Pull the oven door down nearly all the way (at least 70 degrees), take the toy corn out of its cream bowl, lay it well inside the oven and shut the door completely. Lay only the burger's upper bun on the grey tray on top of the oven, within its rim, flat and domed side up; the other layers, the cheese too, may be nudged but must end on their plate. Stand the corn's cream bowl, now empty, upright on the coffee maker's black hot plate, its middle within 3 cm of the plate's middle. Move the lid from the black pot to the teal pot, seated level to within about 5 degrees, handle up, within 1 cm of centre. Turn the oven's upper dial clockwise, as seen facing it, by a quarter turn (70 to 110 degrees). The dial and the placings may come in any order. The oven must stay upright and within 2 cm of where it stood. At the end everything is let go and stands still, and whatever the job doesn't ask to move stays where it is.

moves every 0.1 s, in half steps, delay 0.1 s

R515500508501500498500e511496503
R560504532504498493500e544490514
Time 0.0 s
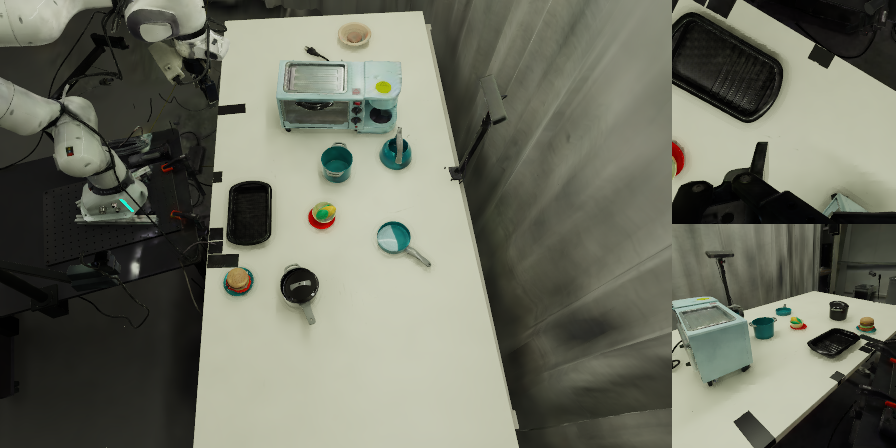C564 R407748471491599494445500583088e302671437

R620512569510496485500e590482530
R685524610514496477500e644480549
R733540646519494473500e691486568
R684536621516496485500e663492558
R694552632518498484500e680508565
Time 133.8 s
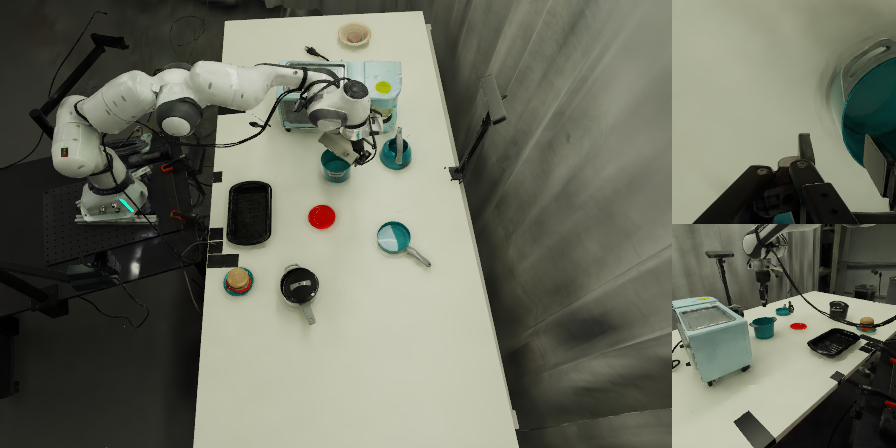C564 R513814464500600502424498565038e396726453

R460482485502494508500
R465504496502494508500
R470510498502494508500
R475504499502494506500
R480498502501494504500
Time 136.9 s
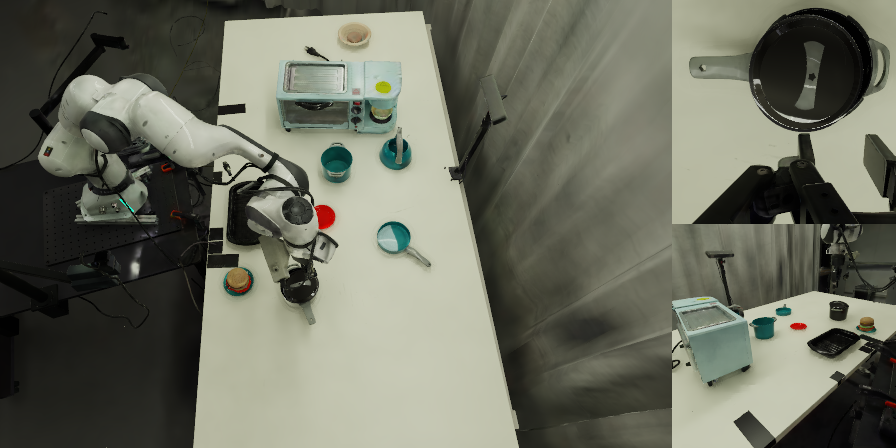C564 R474805360498600500466500594038e380700419

R472492498501506496500
R491494517
R497496520
R496496514
R495496510
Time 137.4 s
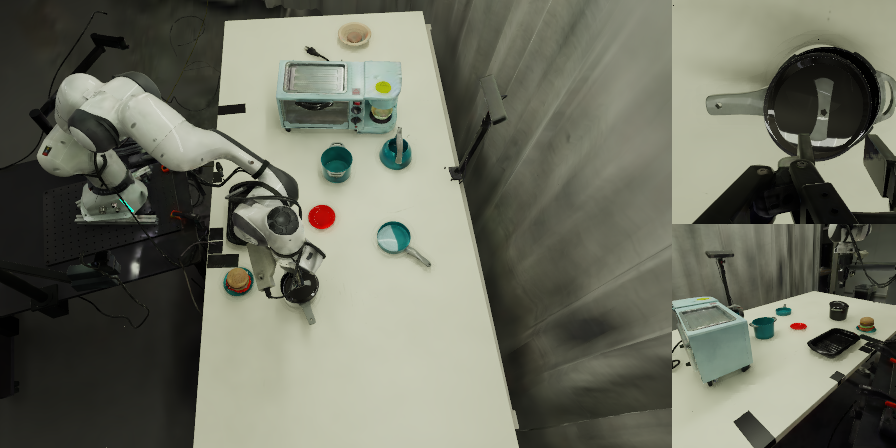C564 R472805359499600500467500595038e376697418

R495494504
R496496501
hold
hold
hold
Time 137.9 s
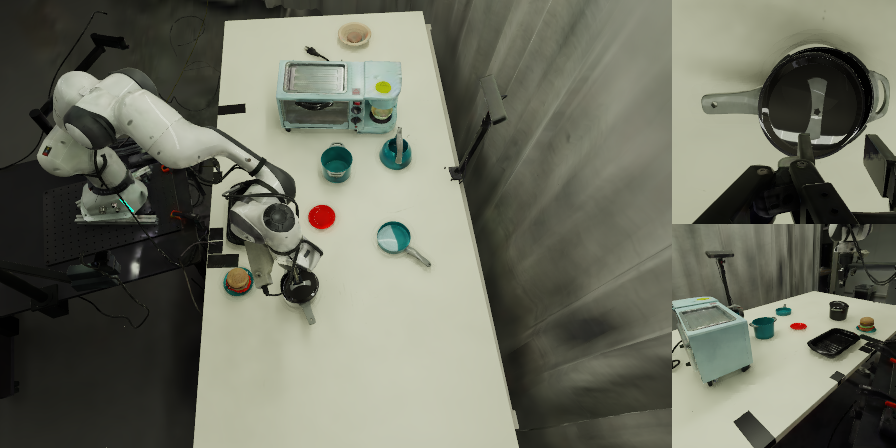C564 R471804360500600500468500595038e375696419

R503502497
R503502497
R503502497
R503502497
R503502497
R503502497
R504526499496504493500
R504552499492508486500
R501580502488512481500
R494590508487512479500
R493578511489512483500
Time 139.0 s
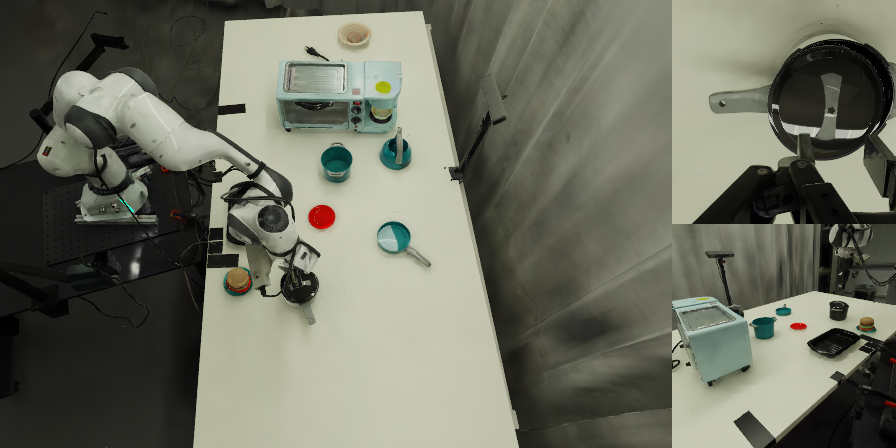C564 R472812358509599494473508596038e376696419

R493566511492508488500
R498552507495506491500
R501542504496502495500
R502536501497502497500
R502526501
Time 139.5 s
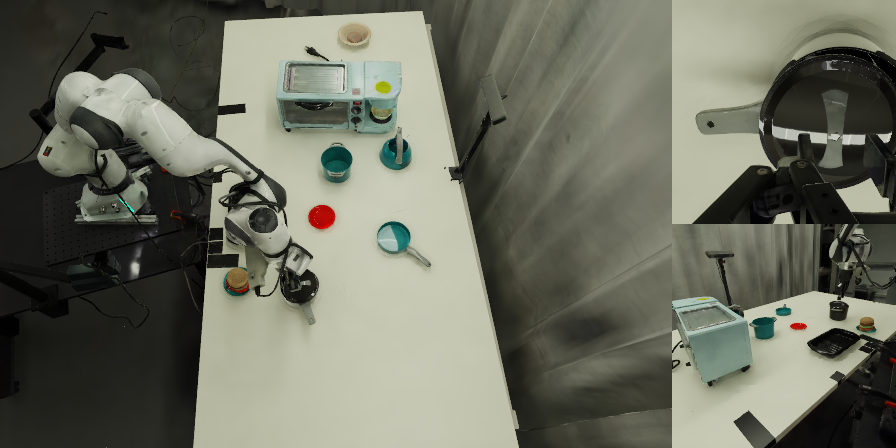C564 R471823359515598490478513597038e377697420

R504522501
R507522502
R507522502
R509524502
R508526500
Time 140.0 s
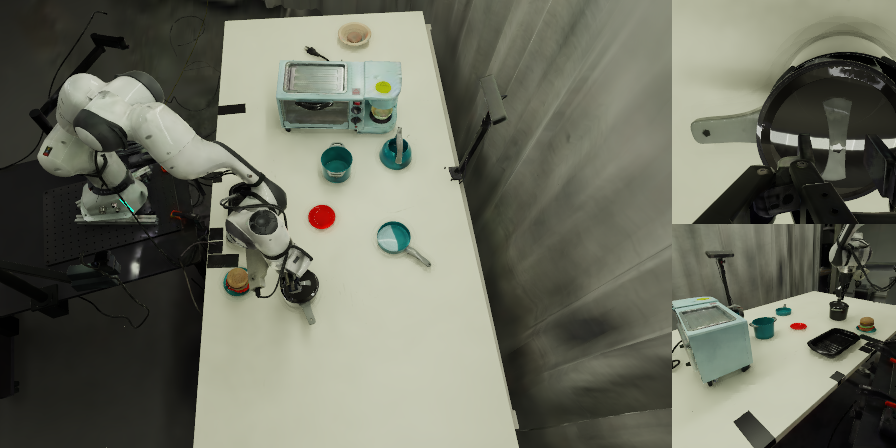C564 R471826359515598490479514597038e378699419

R510524499
R510518497
R510512499
R510508499
R512504499
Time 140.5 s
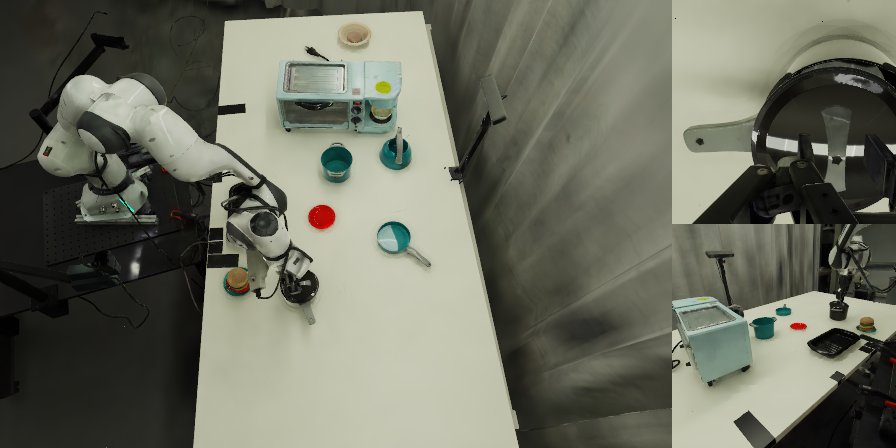C564 R471828359515598489479514597038e379700419

R512504499
R510504497
R508506498
R504504499
hold
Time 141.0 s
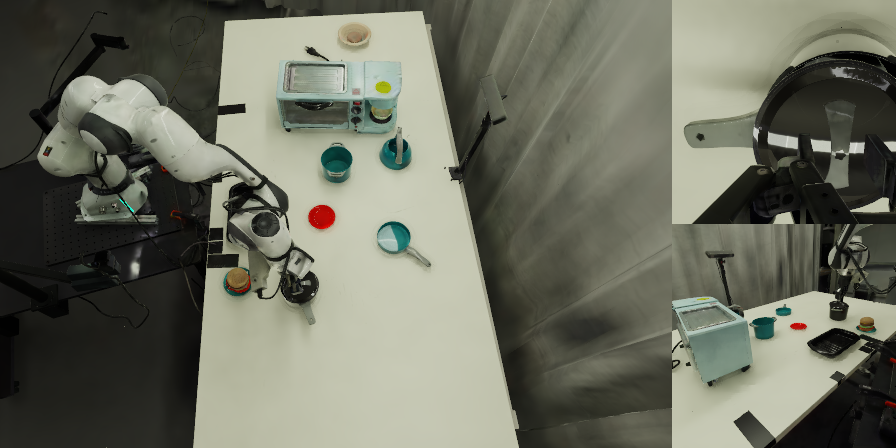C564 R472829359516598489479514597038e380701419

hold
hold
hold
hold
hold
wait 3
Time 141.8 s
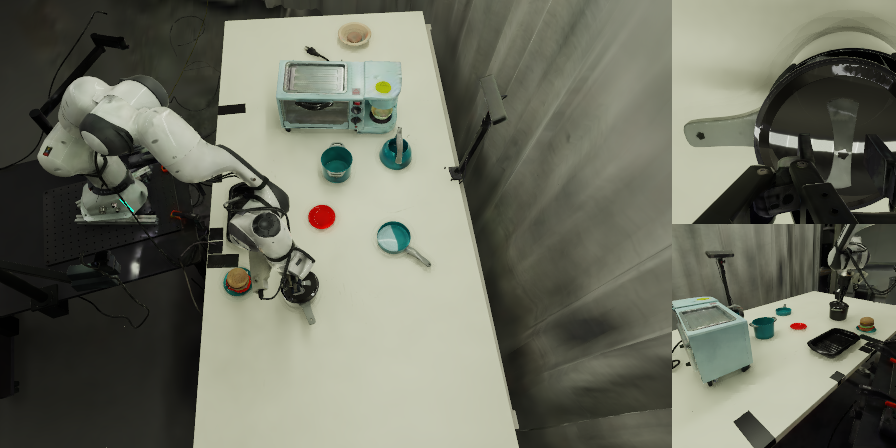C564 R473829359516598489479514597038e380701419

hold
R496498501500500500462
R496498501500500500462
R496498501500500500465
R496498501500500500475
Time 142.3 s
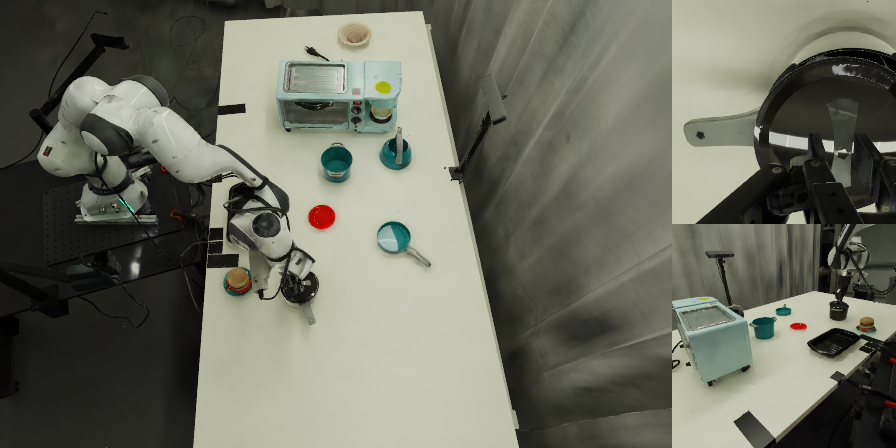C564 R473829359516598489478514597015e380701419

R496498501500500500485
R496498501500500500488
R496498501500500500488
R496498501500500500488
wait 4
R499484502
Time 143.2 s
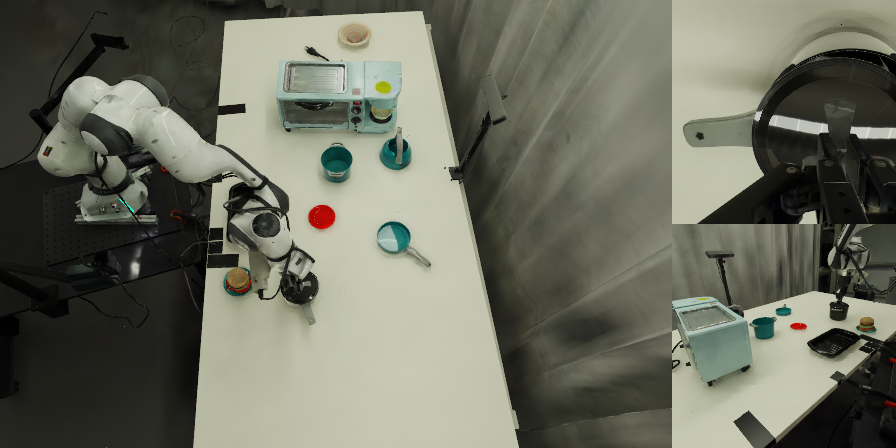C564 R472829359516598489478514597012e380701419

R501468502
R505444515503500503490
R506426527504500507490
R511406543507500510490
R515396552506500513490
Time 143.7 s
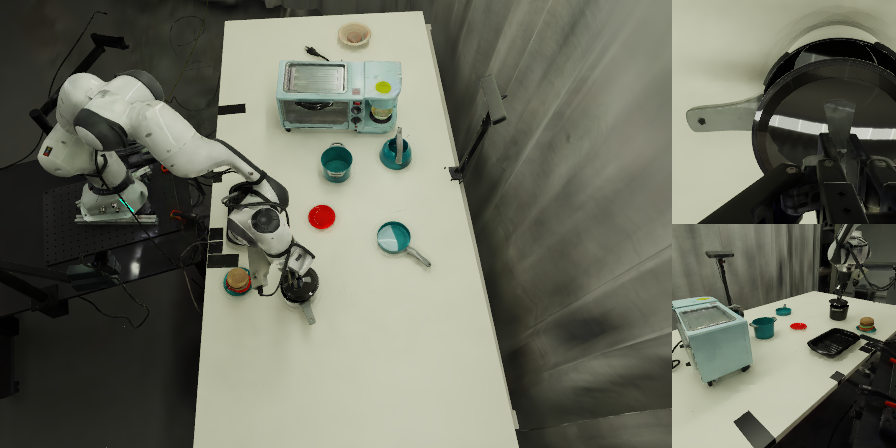C564 R473820362515599492477511597012e377697421

R515422535503502512490
R509454516498504509490
R503486495496506507490
R499504484493506506490
R499508482493504506490
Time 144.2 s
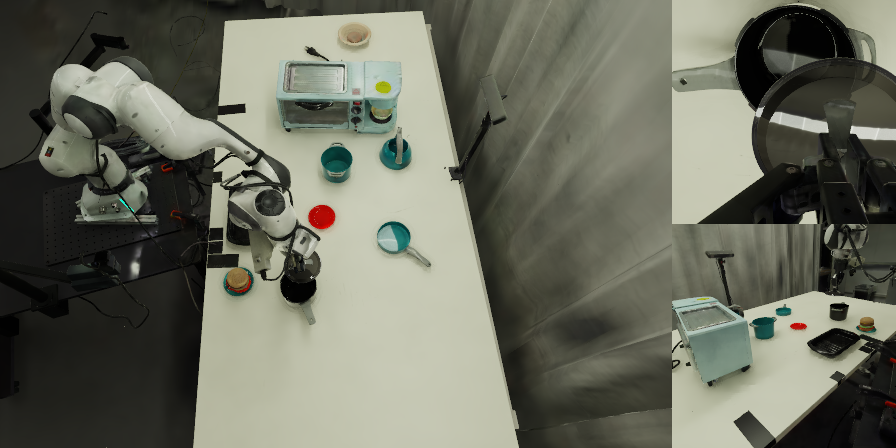C564 R475809369513599496476507597012e374693424

R501508483493504506490
R505508488495504506490
R508506491
R510504493
R509502495
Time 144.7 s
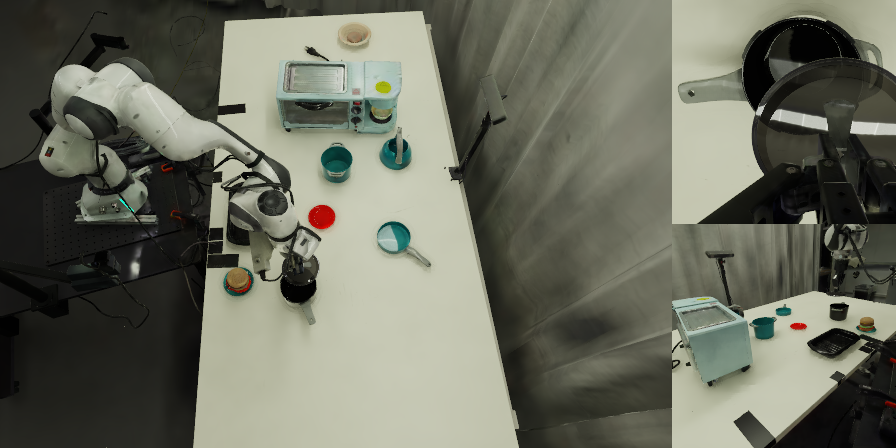C564 R474810367510599494478508597012e375693424

R505500496
hold
hold
hold
hold
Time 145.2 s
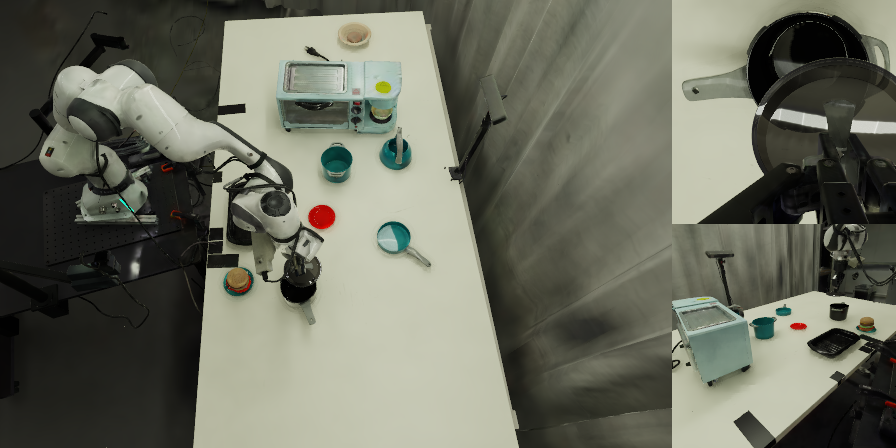C564 R475811367509599493478509597012e377695425

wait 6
R516500525e504502507
R560504584502500501490e526518526
R617510678505500503490e552542556
R669518780508500506490e579572589
R640522732506500505490e570566573
R639532780506500507490e575586592
R619540809505502509490e571600604
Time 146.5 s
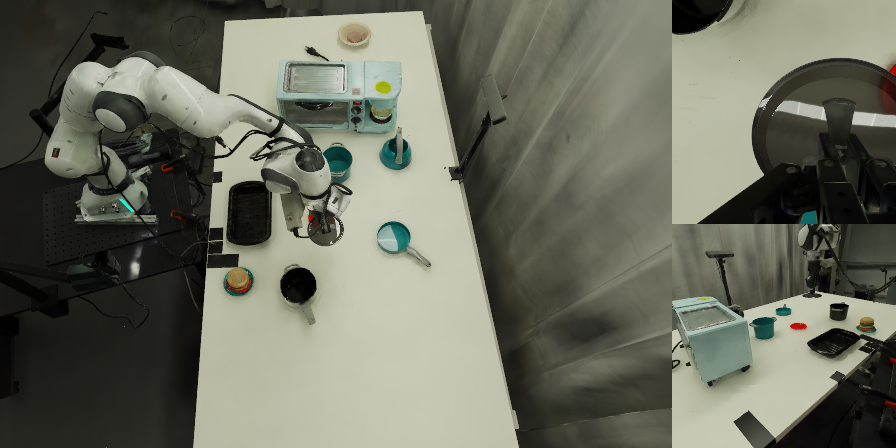C564 R496811409506600497476504597012e383701438

R588532726504504505490e556584575
R574532756504504505490e549590588
R550532740504504505490e537588583
R535524696504504505490e531576568
R527518626e523558541
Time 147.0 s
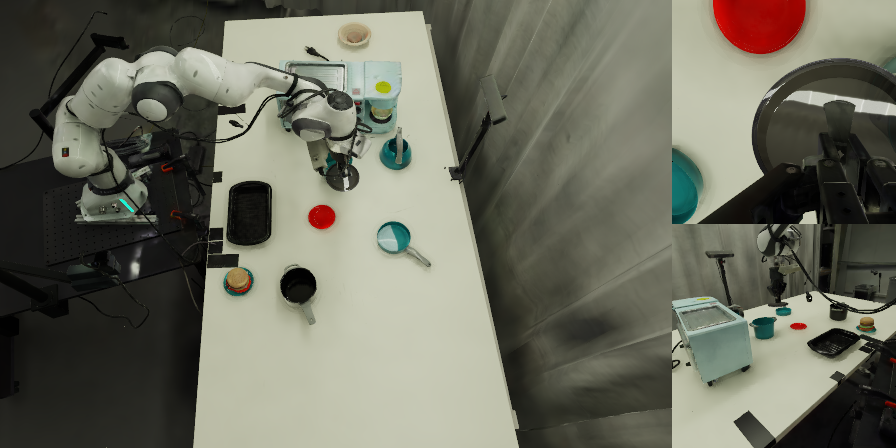C564 R506816460501600498476502597012e390712453

R522514552
R519508501
R516504483
R513504488
R512504497
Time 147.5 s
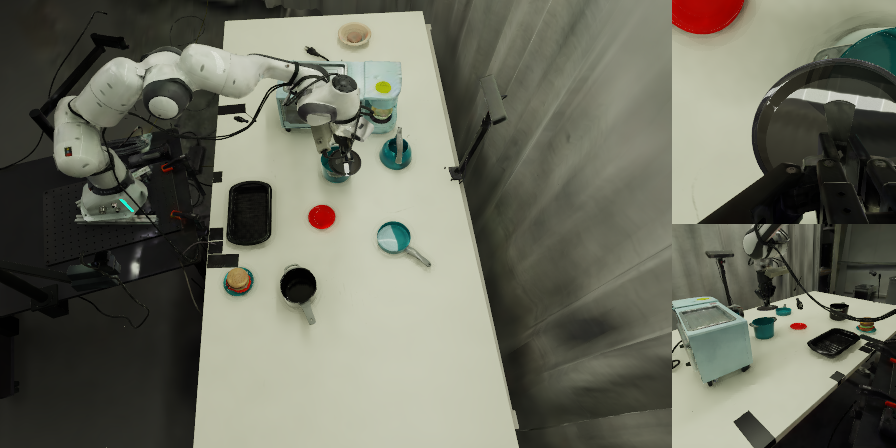C564 R507817466501600498477503597012e392717458

R509506503
R506506507
R502504508
R500502506
R499500504
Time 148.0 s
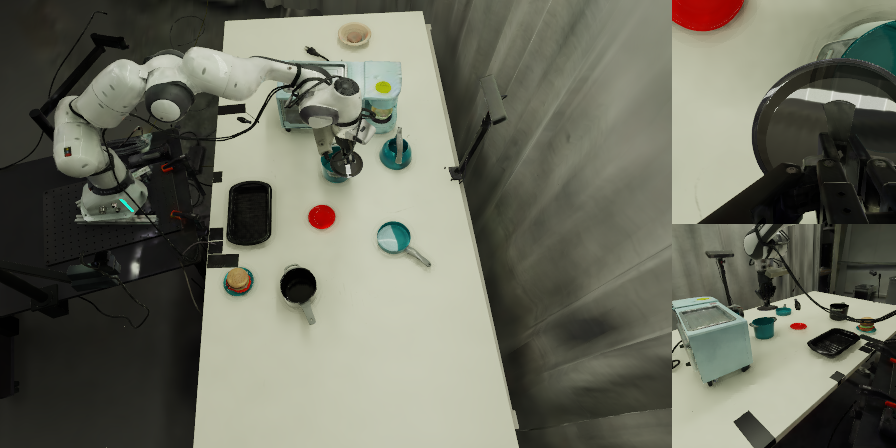C564 R509818466501600499478501598012e393718457

hold
hold
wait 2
R483504522499498496490
R467508543498498492490
R454516562497498488490
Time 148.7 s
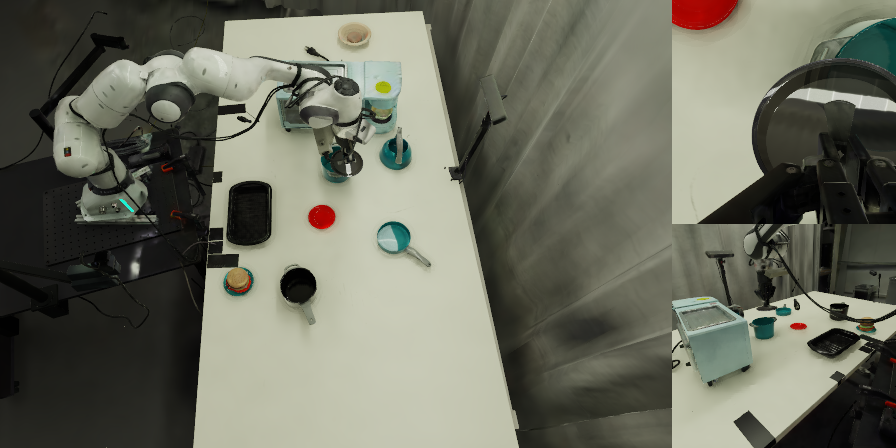C564 R509818468502600500477500597012e392717458

R443516567494500487490
R439510560494502487490
R448500534493504492490
R459506508494504493490
R470510490494504493490
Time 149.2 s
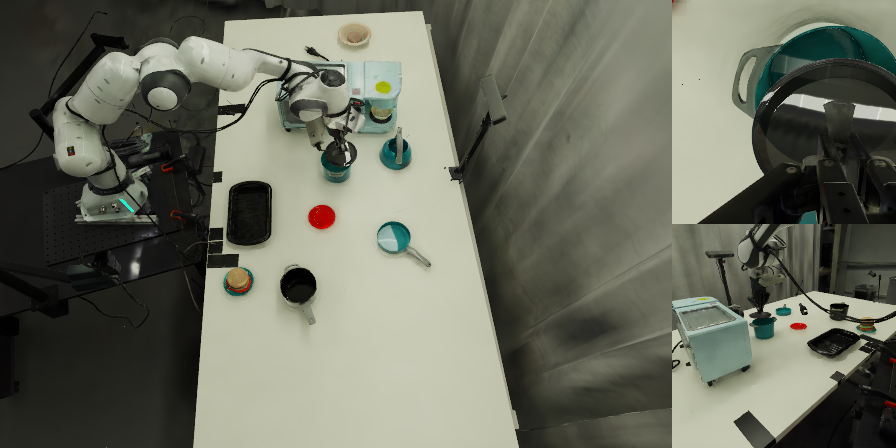C564 R503823481506600501475501597012e389714463

R476516484494504493490
R480518487492504494490
R483514491493504496490
R486512494494504495490
R490514495494504495490
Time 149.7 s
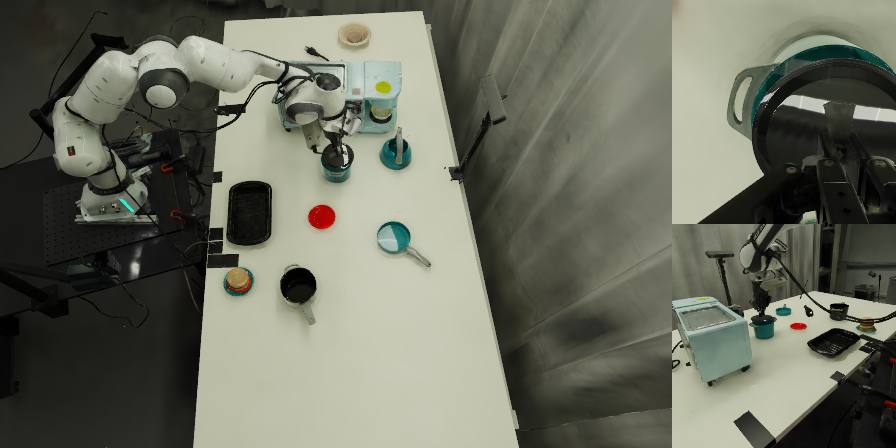C564 R501826480507600500476501597012e388713464

R492516494494504495490
R492518494494504495490
R494514495494504495490
R497510497494502493490
R497506497494502493490
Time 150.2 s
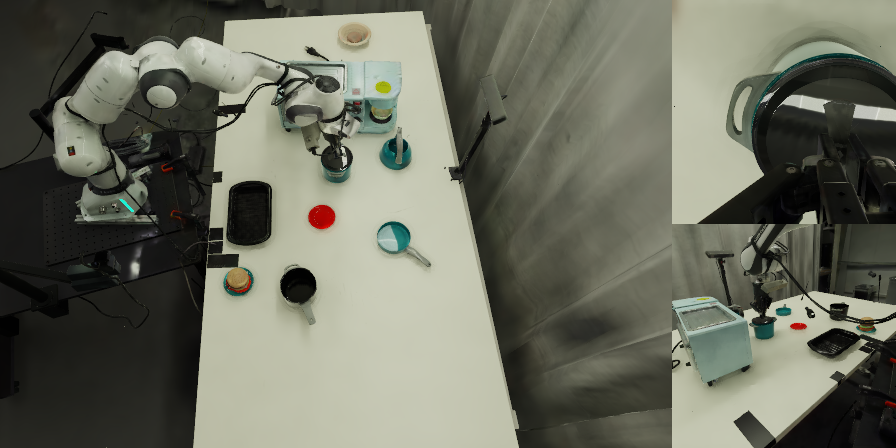C564 R500828479507600500476502597012e388713464

R497504497494502493490
R495502497494502495490
R495502497494502495490
R494502495494502495490
R494500493495502497490
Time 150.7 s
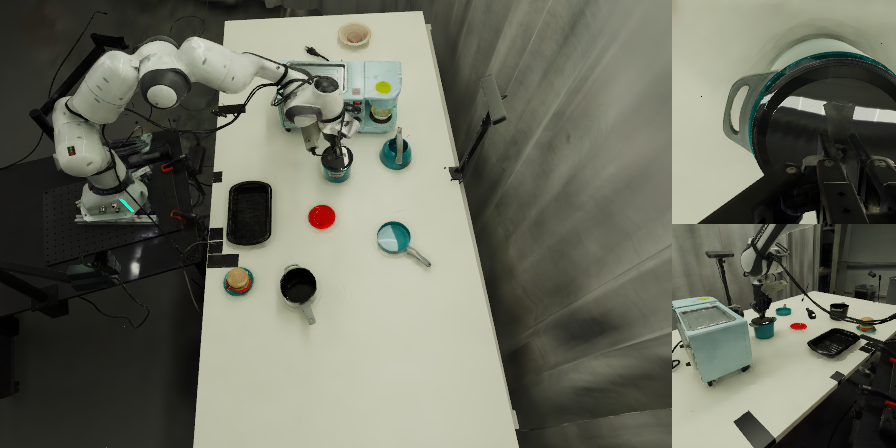C564 R501829480509600499477503597012e388713464

R492498494
R492496494
R494496493
R496496495
R498496499
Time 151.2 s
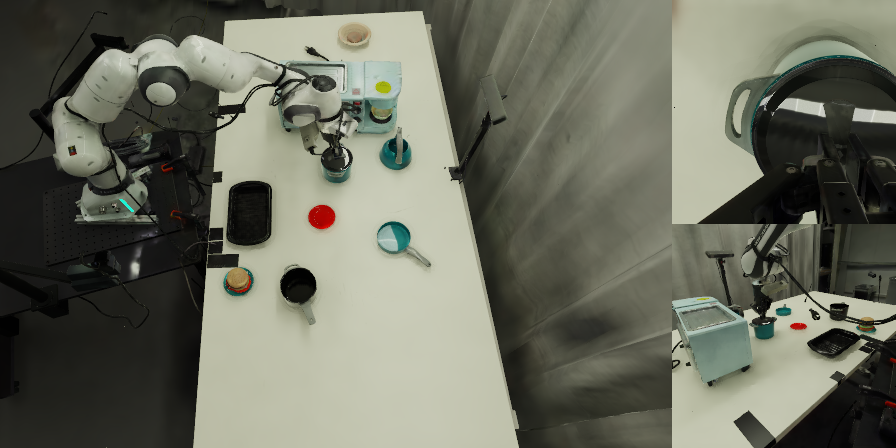C564 R500829479509600497478505597012e388712465

hold
hold
hold
hold
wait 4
R501500502500500500528
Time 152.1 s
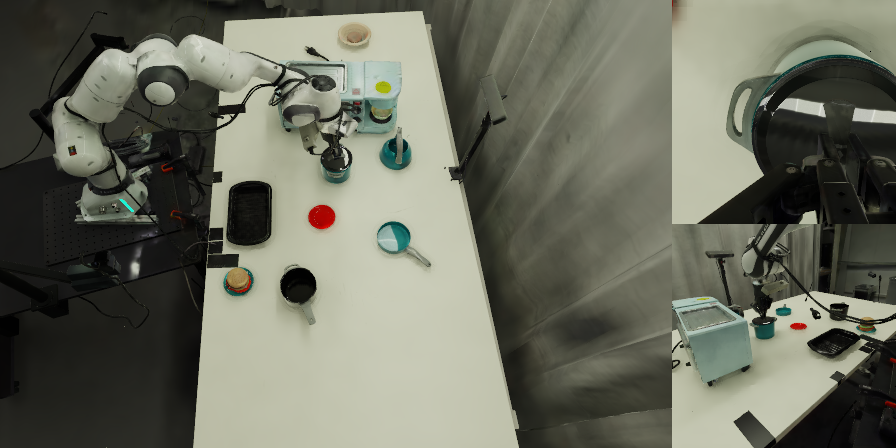C564 R500829479509600497478505597012e387712465

R501500502500500500528
R501500502500500500528
R501500502500500500519
R500500500500500500509
hold
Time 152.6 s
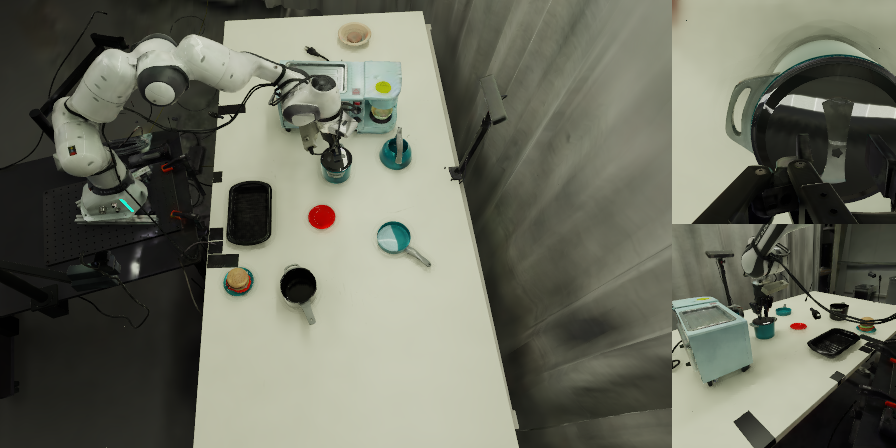C564 R500829479509600497477505597041e387711465

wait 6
R500482500
R498462501
R489436493501500502518
R480418483501500502518
R470406469501500502540
R460402458501500502536
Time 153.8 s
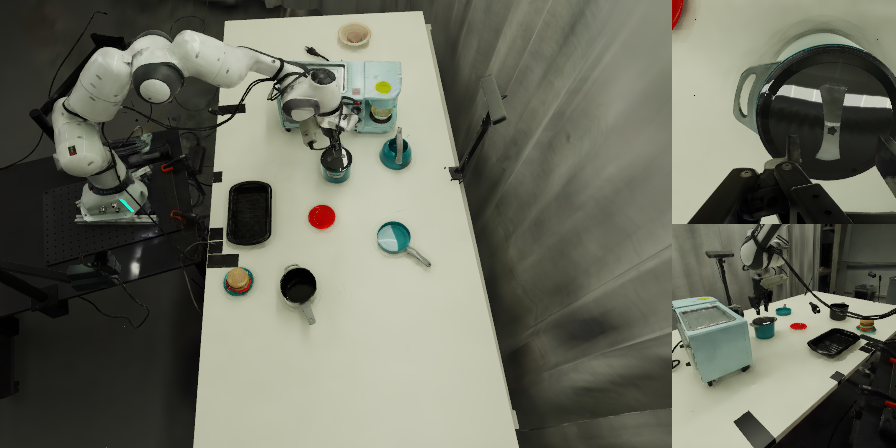C564 R500819478510599498478505597061e385707464

R464432463499500502527
R469462474499498502518
R477490486499496502508
R485506492
R491510497
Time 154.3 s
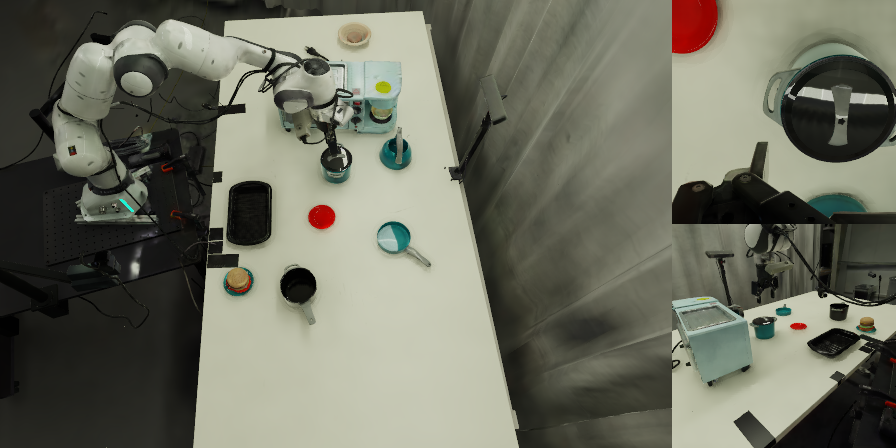C564 R496809474510599497479505598088e380699461

R495506497
hold
hold
hold
hold
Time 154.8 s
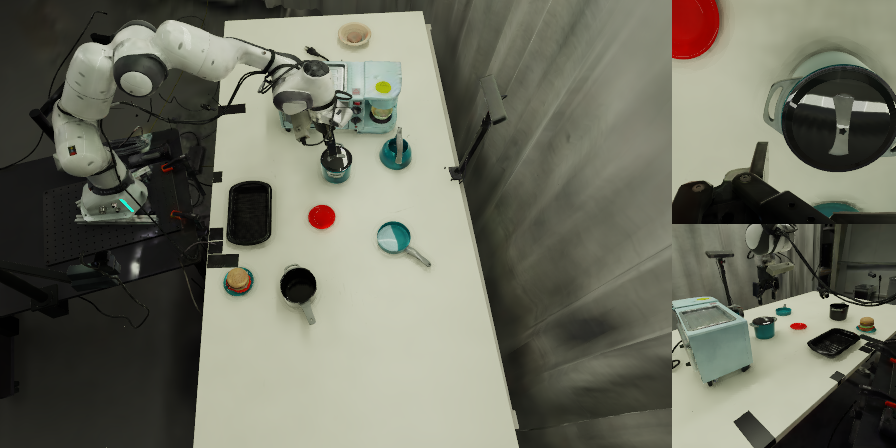C564 R495810474509600497477505597088e380699461

hold
R500498479502502499500e498496492
R490500424501504502500e496486472
R472502341501508504500e487468441
R440504255502510506500e474450405
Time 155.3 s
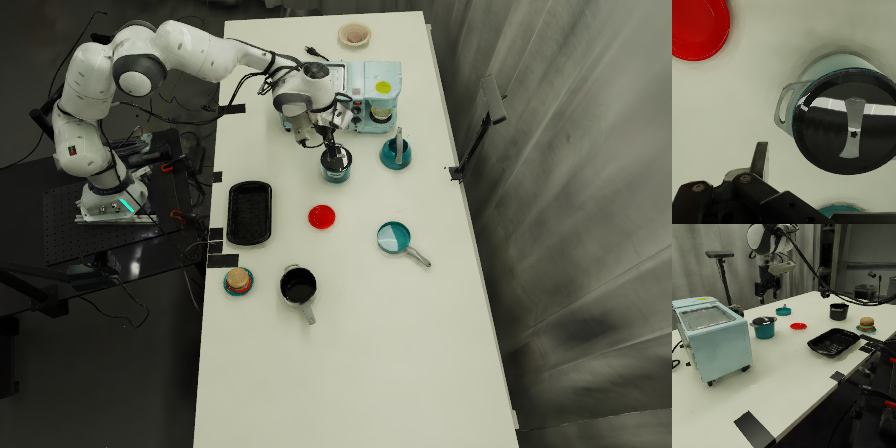C564 R494811466508600495478506597088e379698458

R446500297503508503500e476456418
R409500262505510503500e456442402
R364500244505510503500e434432397
R383502316505508503500e441444421
R340502291505508503500e422438415
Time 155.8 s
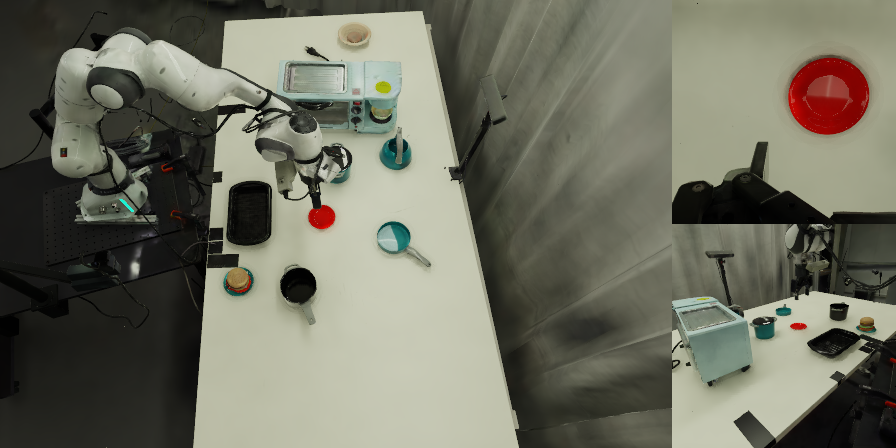C564 R478813416503600495485505599088e374690443

R304502291505508503500e405434418
R344502352504504501500e419448438
R314502353504506501500e406446442
R302502373504506499500e398448453
R291506387504506499500e392450461
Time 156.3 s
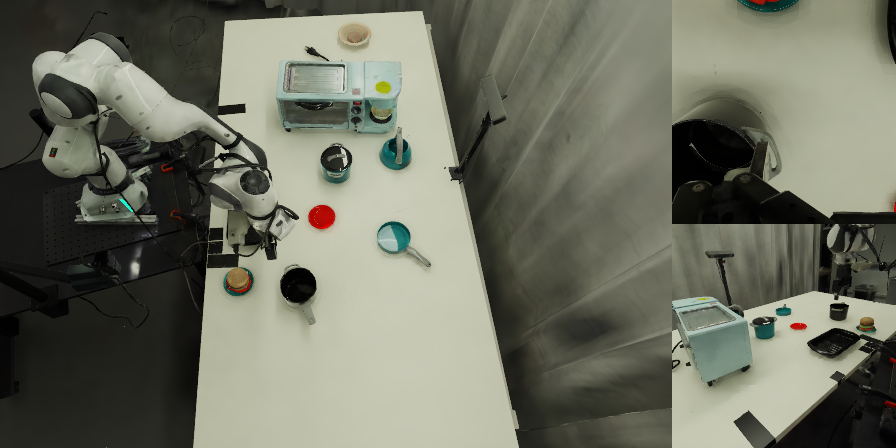C564 R445815382499600498490502599088e361682430

R309504411503504497500e400456471
R363496447e421468486
R430490481e449478498
R480488502
R505490509
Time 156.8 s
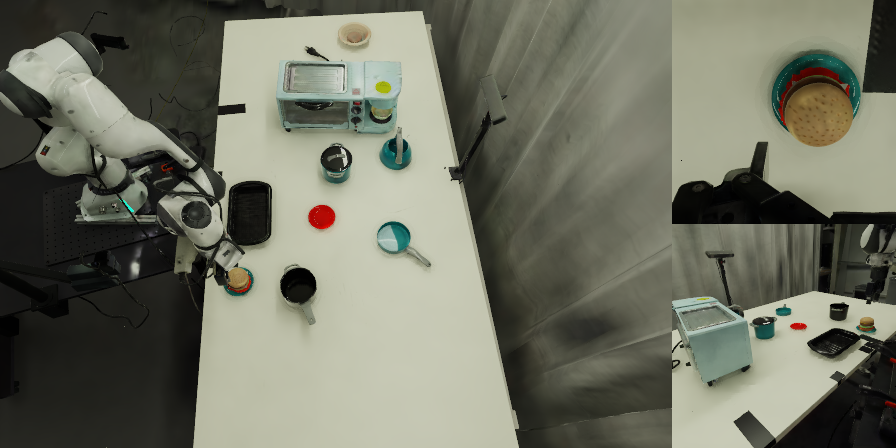C564 R418817369499600501492499600088e349677425

R511492503
R510494497
R507494494
R502496493
R500496494
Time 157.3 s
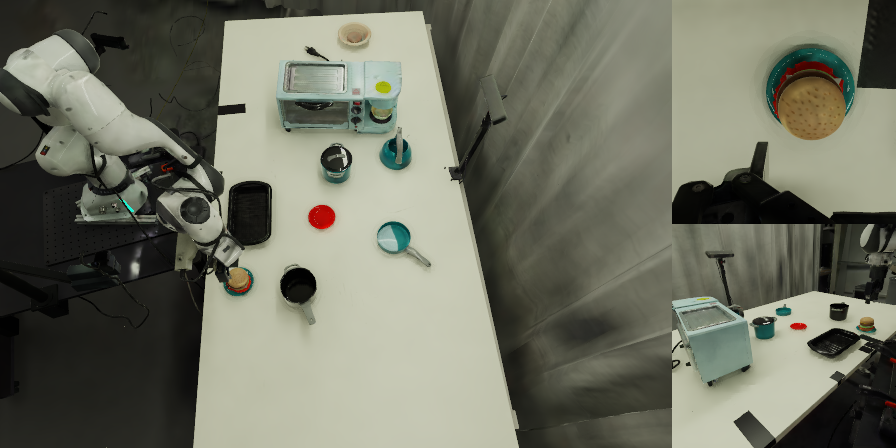C564 R420816370500600500491500600088e348676426

R499498496
hold
hold
hold
hold
hold
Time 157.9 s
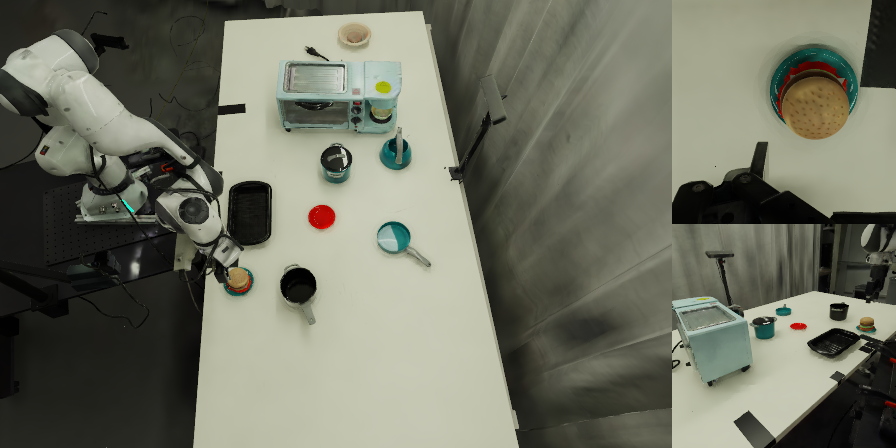C564 R420816370501600500492501600088e347676426

hold
hold
R501528498
R503554495501502502500
R507582494
R508598491
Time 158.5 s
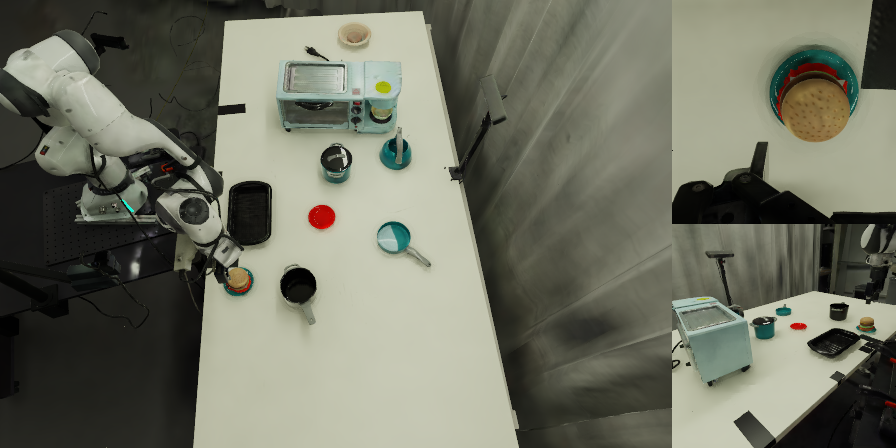C564 R419819370500600499492501600088e350677425

R510594491
R512584492
R516570491
R517558489
R517548489
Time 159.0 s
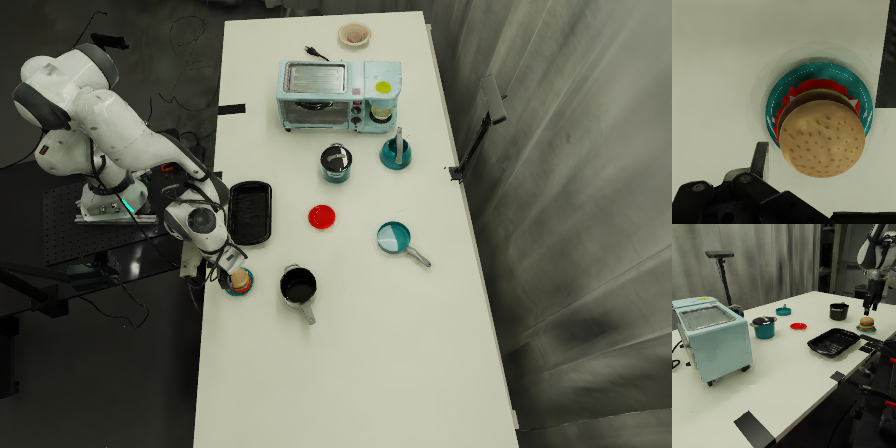C564 R419832370499600498493501600088e358682421

R517542489
R516538489
R516534489
R514534490
R514534490
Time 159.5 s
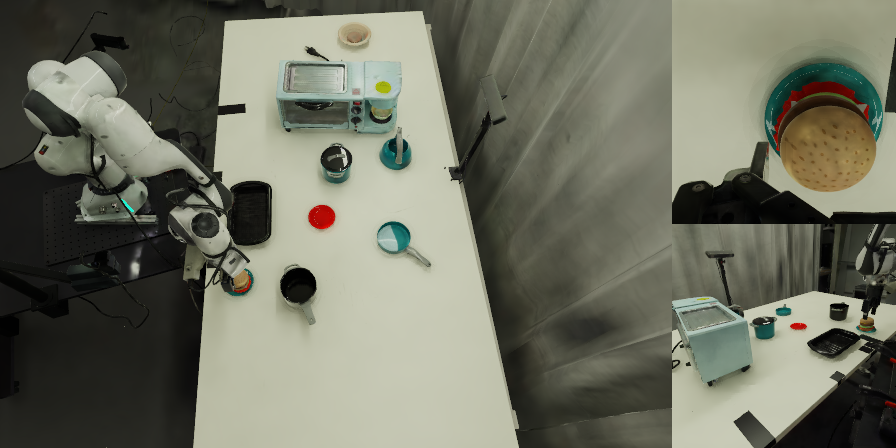C564 R419837370499600499494501600088e361685419

R512532492
R512528492
R512522492
R512518490
R512514490
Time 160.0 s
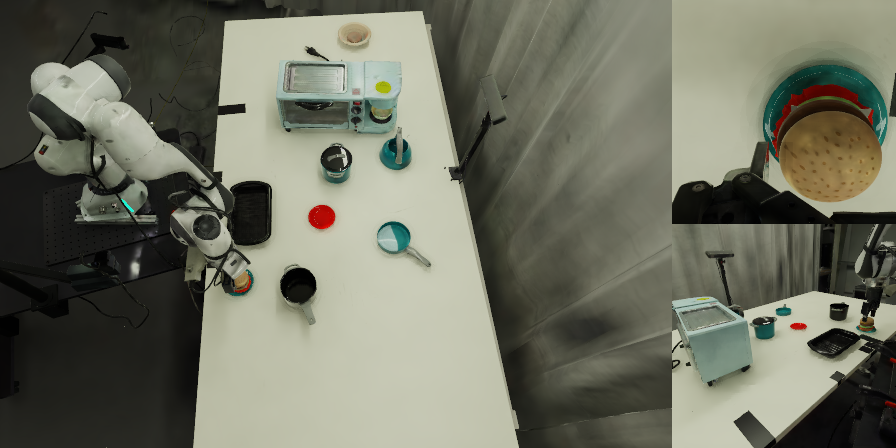C564 R419839370499600499494501600088e363686418

R512514490
R510514493
R508512493
R505508496
hold
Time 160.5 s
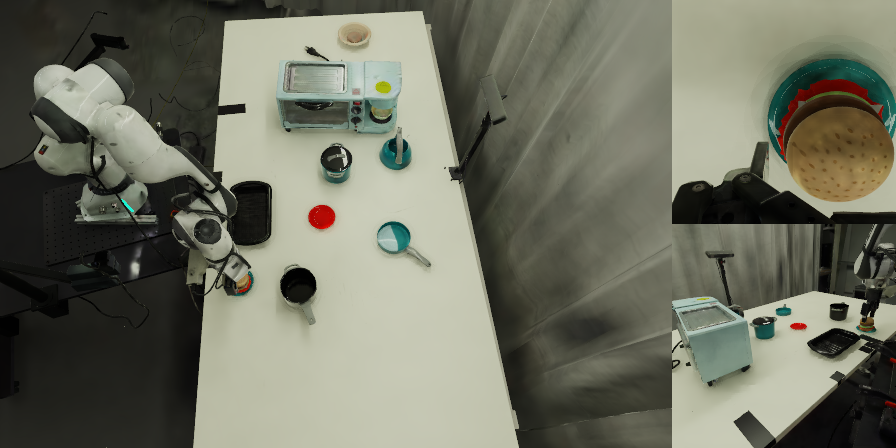C564 R421841369500600500493500600088e365687417

hold
R499496502
R499494502
R499494502
R499494502
R499494502
R499494502
R499494502
R499494502
R497496503500500500460
R497496503502500499460
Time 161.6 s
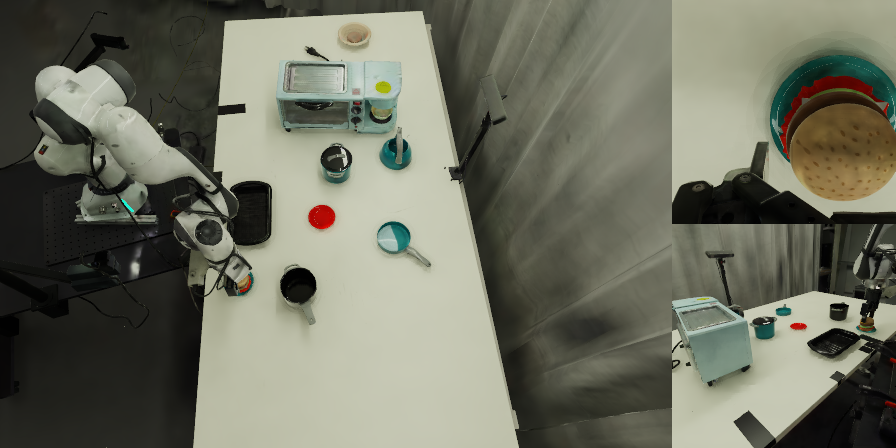C564 R421841368500600500493500600085e365688417

R495498504502500499460
R495500504502500499460
R493500504500500500460
R493502504501500502460
R496502501500500500460
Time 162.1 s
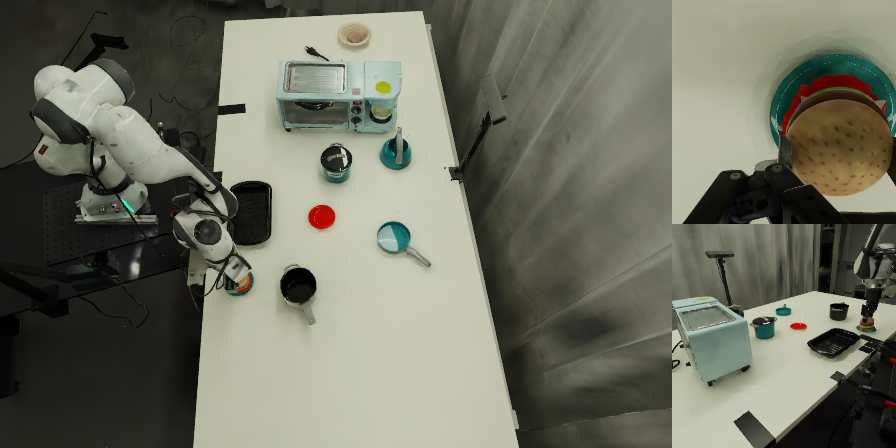C564 R421840368500600500493500600061e364687417

R498502501500500500460
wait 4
R499486502
R499470502
R503444516
R507422525501504502490
R511400543
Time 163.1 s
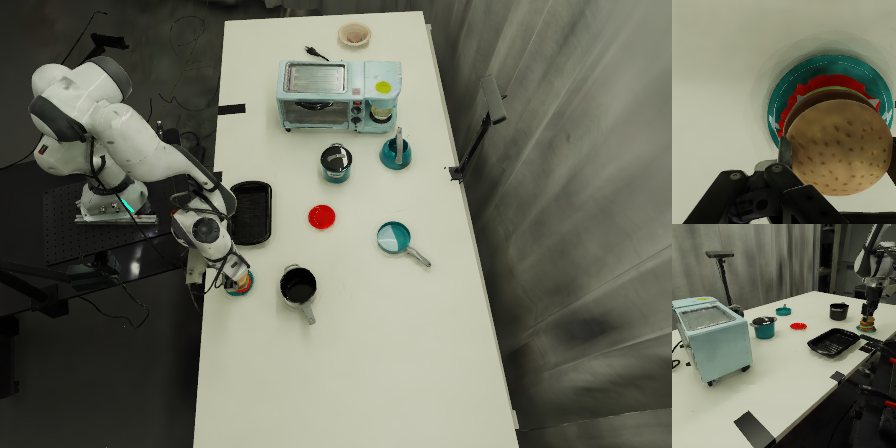C564 R421837370501600500493500600061e361685419

R510386555499508502490
R505412544497508503490
R496442530497506505490
R489472512497504505490
R487490500498504507490
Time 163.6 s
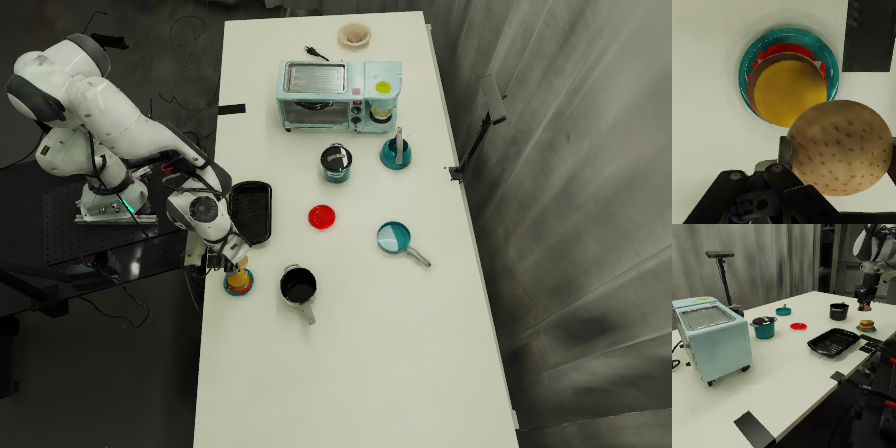C564 R424823377503600502495499600061e353678425

R490498495496504507490
R494498495495502506490
R501496496
R504496499
R504496499
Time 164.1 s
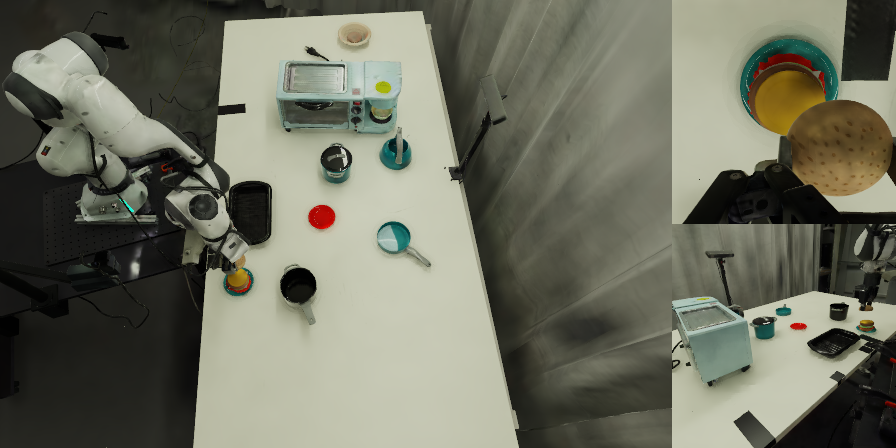C564 R422823377500600500496500600061e352678426

R503496497
R503496497
R503496497
R503498497
hold
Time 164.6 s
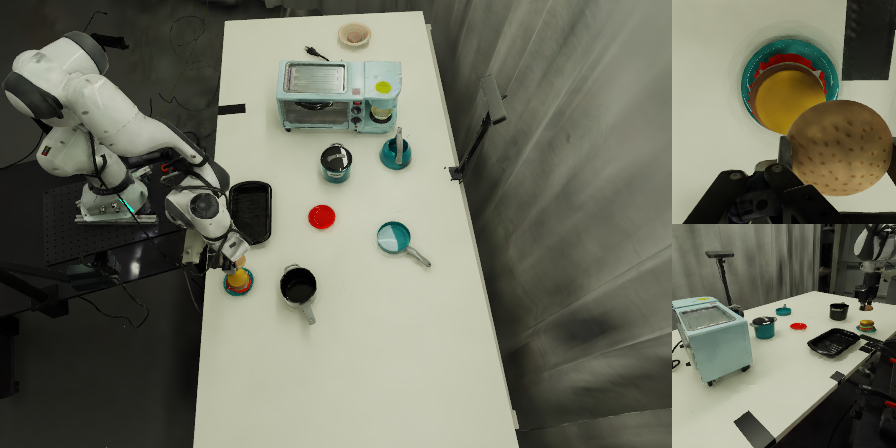C564 R423822377500600500496500600061e352678426

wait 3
R508500506e504502501
R532494522e510504505
R569486548502502499490e521508515
R611478586e535512527
R650472626e549518540
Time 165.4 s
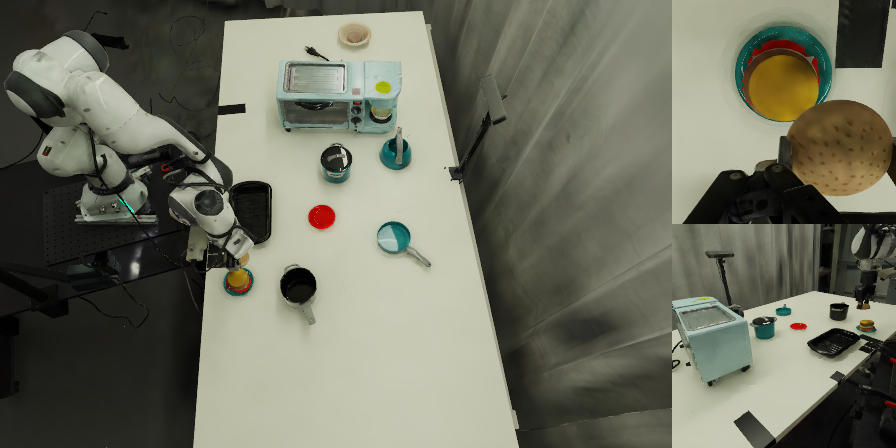C564 R429820381500600500496500600061e354678429

R675468669501504502490e562524553
R688466711e571532564
R638484655e562530546
R633482682499504502490e563534557
R627476717499506502490e560538570
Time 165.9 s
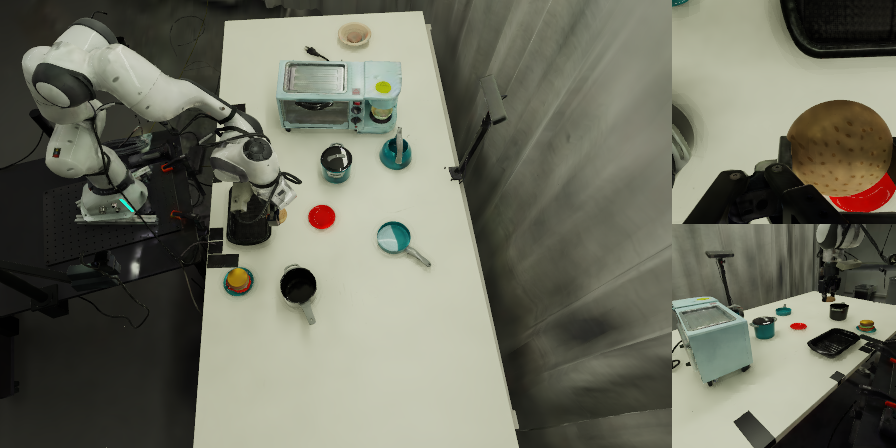C564 R458810417501600501497499600061e360680439

R629462781499506502490e558542591
R596474724e547536574
R578472754e542538586
R553470770499504502490e536542592
R540482699e531536570
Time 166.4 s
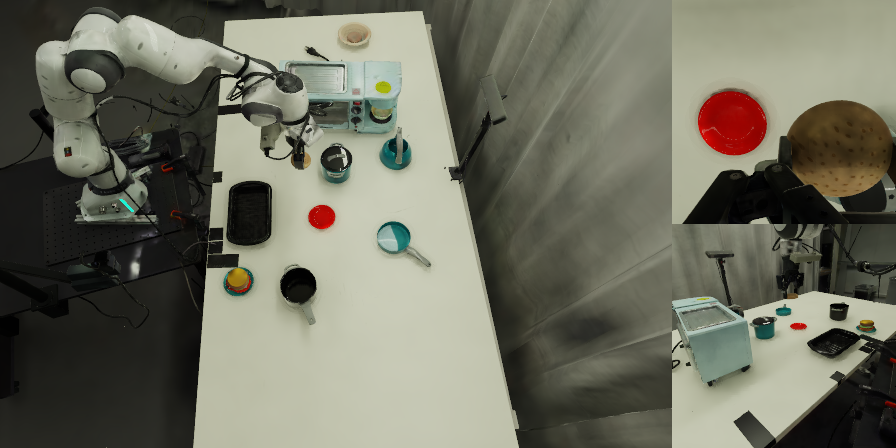C564 R473800465500600501499499600061e365684453

R522474735e525540584
R498472755497504503490e517542591
R477466780496506501490e509544600
R481480710e509538579
R470484695e505538574
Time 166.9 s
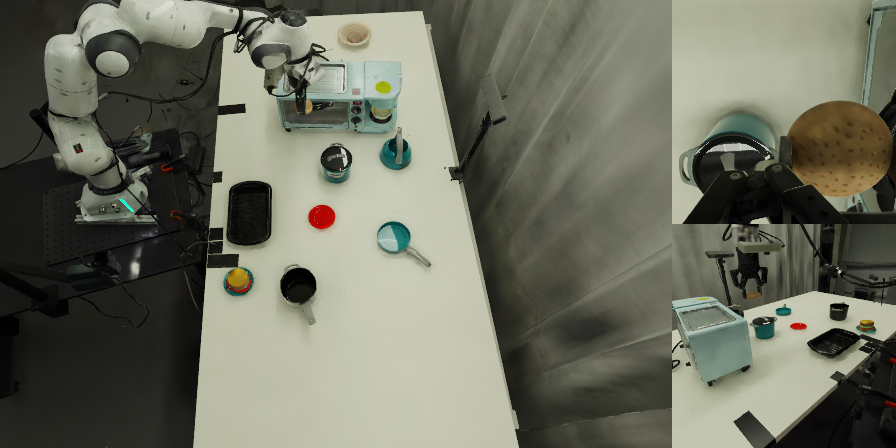C564 R470791515500600501501499600061e365688467

R467490662e505536565
R467492643e503534560
R475498612e504530549
R490508565e508526533
R506516527
